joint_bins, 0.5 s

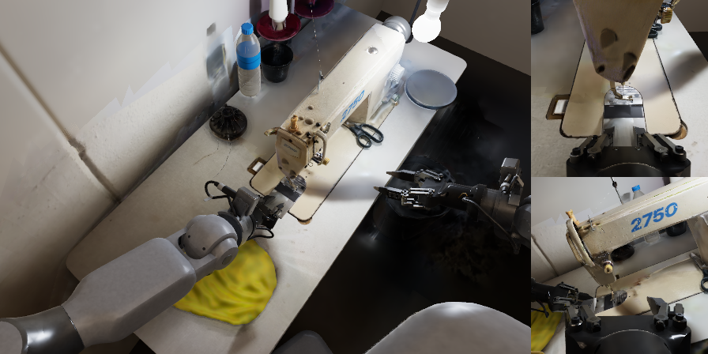R joints -132 53 100 119 74 -32 -42, 317 -427 142, 83 41 -37, 27 -89 -38, 73. L joints -28 -75 79 -96 -93 21 -11, 458 -247 10, 25 -71 -66, -95 -32 -1, 26. Camera 131 13 852, 41 -28 -87, -56 -83 0

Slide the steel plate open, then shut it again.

117 127 100 126 193 145 150 167 129 117 126 139 126 130 129 76
